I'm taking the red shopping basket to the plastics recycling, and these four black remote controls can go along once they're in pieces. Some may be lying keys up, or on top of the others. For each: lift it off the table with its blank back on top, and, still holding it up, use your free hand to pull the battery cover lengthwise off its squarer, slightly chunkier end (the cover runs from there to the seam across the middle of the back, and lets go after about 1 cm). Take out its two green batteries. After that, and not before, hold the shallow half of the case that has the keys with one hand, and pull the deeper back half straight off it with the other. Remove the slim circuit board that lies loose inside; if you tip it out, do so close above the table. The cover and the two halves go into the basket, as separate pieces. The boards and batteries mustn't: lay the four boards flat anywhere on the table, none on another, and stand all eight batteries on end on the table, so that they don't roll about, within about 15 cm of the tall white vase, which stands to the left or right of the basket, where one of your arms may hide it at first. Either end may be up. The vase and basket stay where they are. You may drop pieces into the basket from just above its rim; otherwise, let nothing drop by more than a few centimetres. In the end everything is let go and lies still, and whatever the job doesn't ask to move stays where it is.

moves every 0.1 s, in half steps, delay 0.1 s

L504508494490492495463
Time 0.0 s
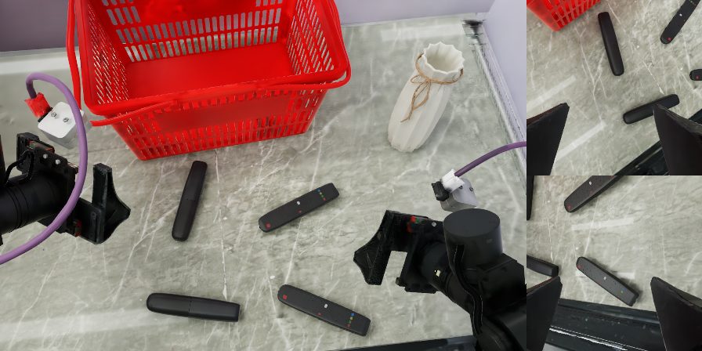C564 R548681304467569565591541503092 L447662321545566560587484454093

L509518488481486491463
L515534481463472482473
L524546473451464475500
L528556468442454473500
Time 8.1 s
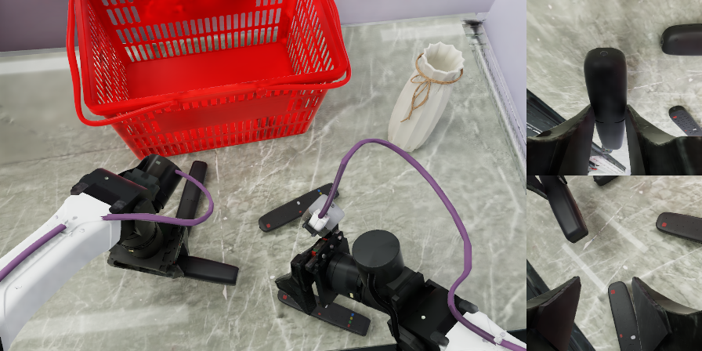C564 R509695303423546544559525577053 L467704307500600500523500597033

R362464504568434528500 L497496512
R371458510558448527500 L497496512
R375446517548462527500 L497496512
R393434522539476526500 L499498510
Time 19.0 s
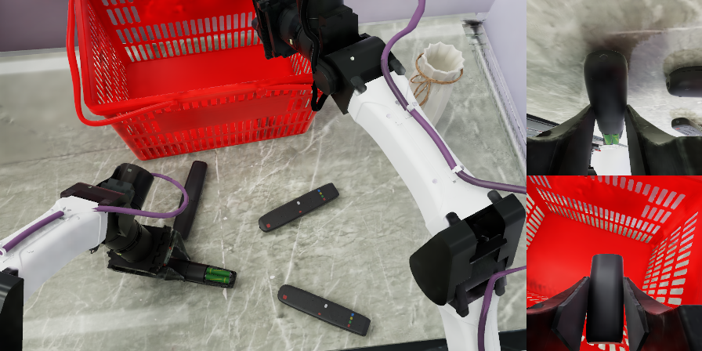C564 R505653393456538582588499548034 L466718309523597494526500597033

R502510508498506502490
R502506508498506502490
R501506510498506502490
R501506510500506502490
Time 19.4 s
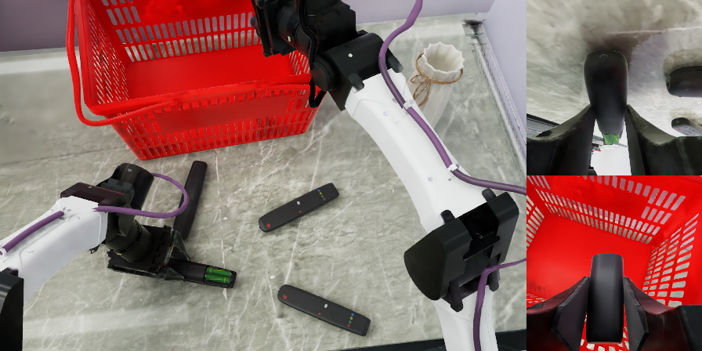C564 R505654393457539581588499547034 L466718309523597494526500597033

R499504510
R500508508
R498506506
R498504506
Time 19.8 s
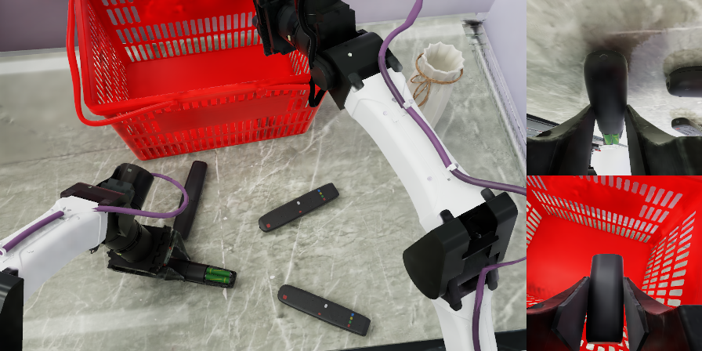C564 R505654394459539582589499545034 L466718309523597494526500597033

R496500504
R496496502
R498494502
R500496502
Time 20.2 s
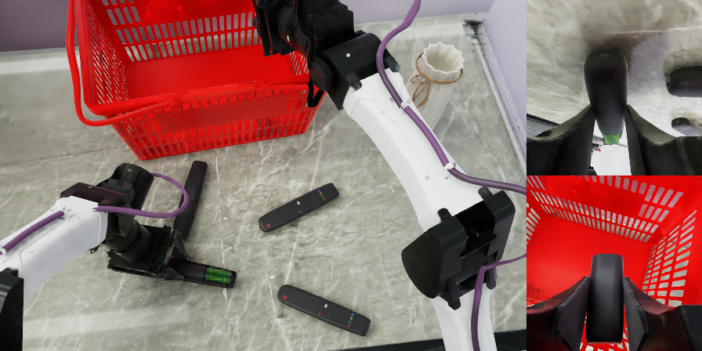C564 R505655394459539582589500545034 L466718309523597494526500597033

hold
hold
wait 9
R500502498498500500514
R500502498498500500512
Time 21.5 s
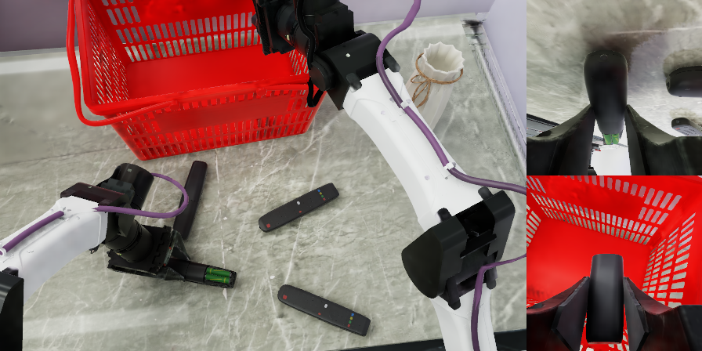C564 R505654395459538583589500545034 L466718309523597494526500597033

R500502498498500500512
hold
hold
hold
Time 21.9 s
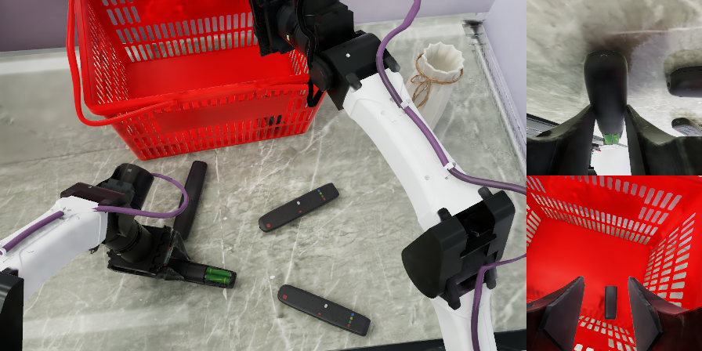C564 R505654395459538583589500545046 L466718309523597494526500597033

hold
R496496474500492502500
R489492449502486504500
R486486429504482504500
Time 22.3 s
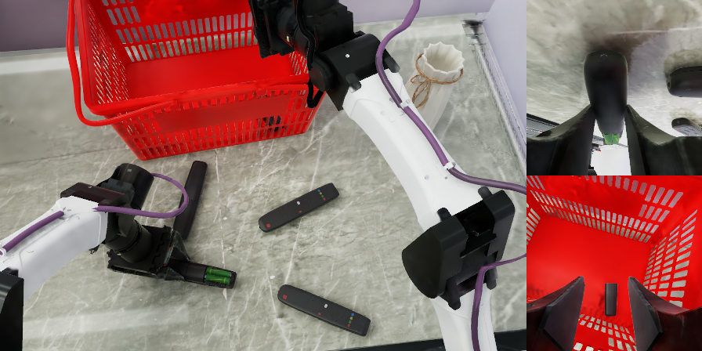C564 R505658394459541581589500545046 L466718309523597494526500597033

R485442423513478511500
R474402426525476518500
R467400420527472518500
R463420420525472516500
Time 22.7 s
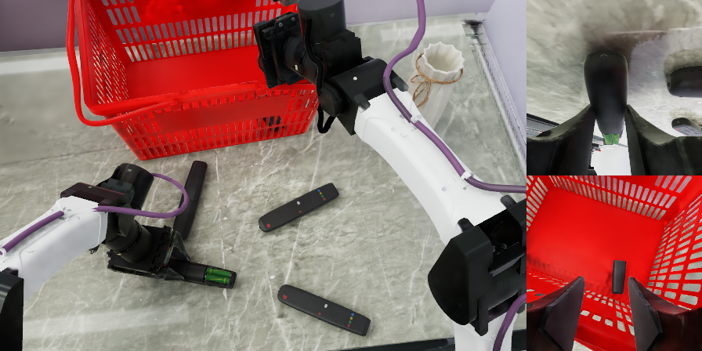C564 R506662383453544576586503551046 L466718309523597494526500597033

R463438420521472513500
R467450422521472511500
R469450422519472511500
R471452422521472511500
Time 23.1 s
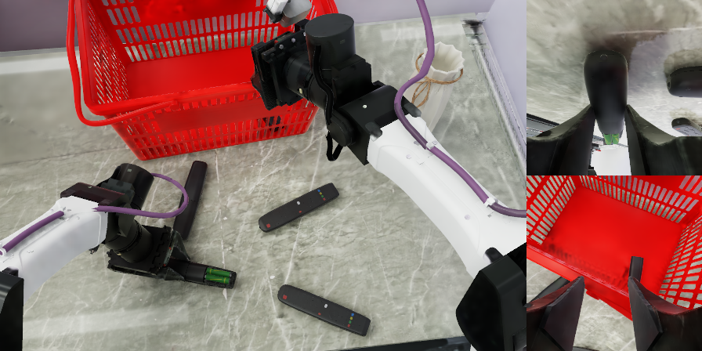C564 R503660372444540573580505560046 L466718309523597494526500597033

R469456418519472511500
R469466416519470511500
R469470418519472511500
R468480400521466513500
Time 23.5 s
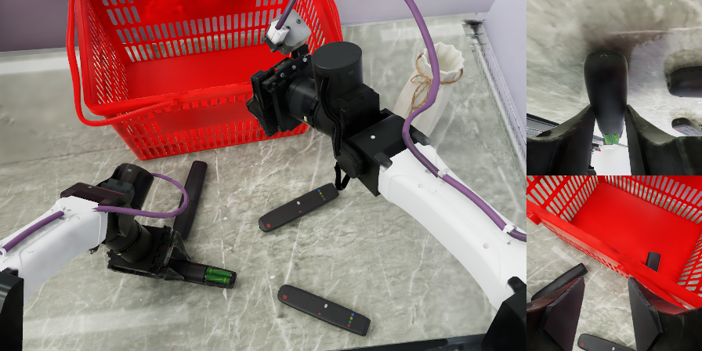C564 R501661361436537567573506568046 L466718309523597494526500597033

R463492382523462515500
R460506367523458515500
R458512367525456518500
R459518375527458520500
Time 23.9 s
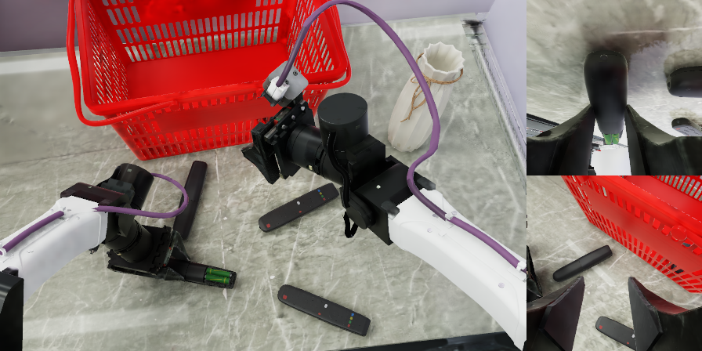C564 R498668343425534557563507578046 L466718309523597494526500597033

R461526379527458520500
R463532384527460520500
R463534388527460520500
R464536392527462522500
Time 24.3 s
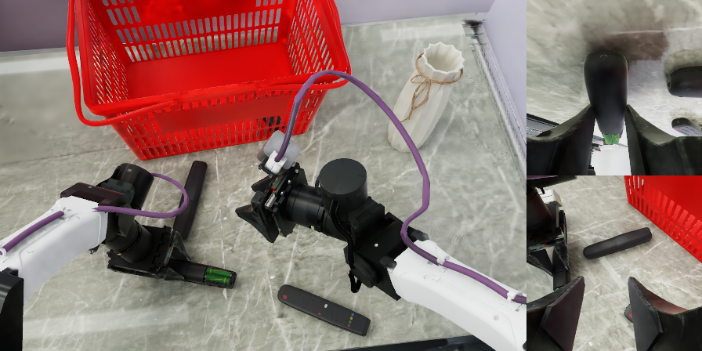C564 R494683322414530542546508589046 L466718309523597494526500597033

R464538396527464524500
R457544409527468522500
R452560423523470519500
R449558453521478517500
